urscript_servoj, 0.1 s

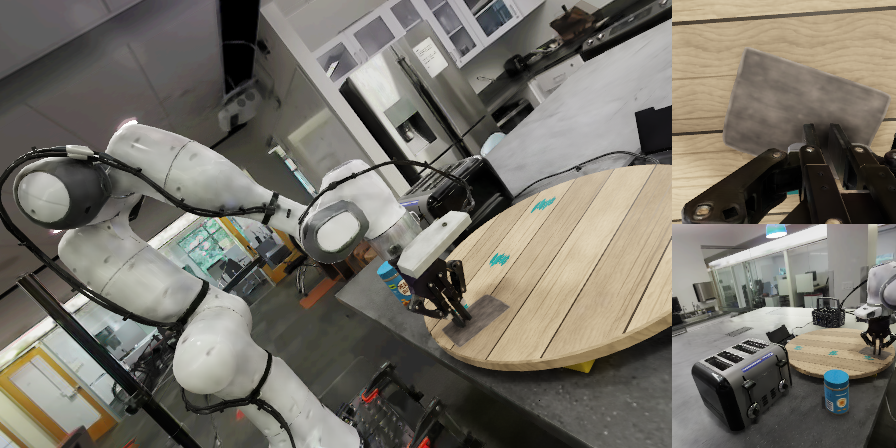R joints -13 -11 -10 -163 -12 153 -105, 338 -141 70, 0 -6 -100, -100 -2 0, 15. Camera 112 -680 432, 27 95 -15, 72 -30 -62
servoj([-0.2213, -0.1967, -0.1755, -2.8420, -0.2035, 2.6667, -1.8292])
rq_move(212)

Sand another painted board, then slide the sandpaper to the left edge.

servoj([-0.1895, -0.2087, -0.1296, -2.8549, -0.1889, 2.6362, -1.7574])
rq_move(213)
